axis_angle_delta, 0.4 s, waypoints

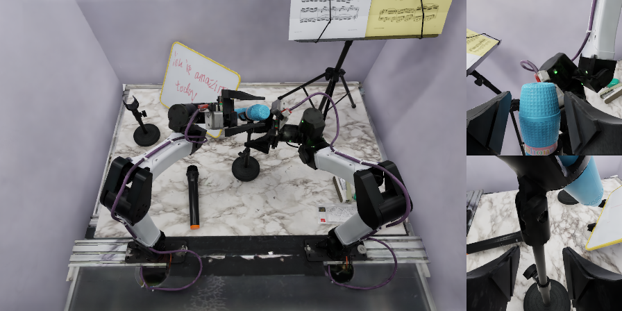R 318 -17 231, 13 99 2, 99 -13 -4, 50. L 289 -34 391, -21 -94 27, -76 -2 -65, 61. Camera -165 35 949, 50 0 -87, -1 -100 -1

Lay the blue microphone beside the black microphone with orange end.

right position: -0.1 0.0 2.6; rotation: 0.47 -0.29 0.83 4.0; gripper: 5.0
left position: 0.3 -0.3 -0.8; rotation: 0.66 0.62 -0.43 2.3; gripper: 6.2
